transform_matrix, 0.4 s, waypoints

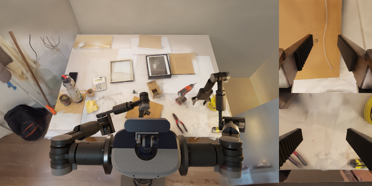R 456 -426 106, -3 0 -100, -1 -100 0, 75. L 367 9 56, 0 1 -100, -91 42 1, 44. Camera -165 15 1293, 52 2 -85, 1 -100 -1
right matrix: 0.999 -0.014 -0.032 0.456 -0.014 -1.000 0.005 -0.426 -0.032 -0.005 -0.999 0.106; gripper: 0.075
left matrix: -0.420 -0.907 -0.001 0.367 -0.907 0.420 0.010 0.009 -0.009 0.006 -1.000 0.056; gripper: 0.044

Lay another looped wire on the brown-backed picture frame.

left matrix: -0.415 -0.910 0.010 0.413 -0.910 0.415 0.002 0.060 -0.006 -0.009 -1.000 0.114; gripper: 0.075
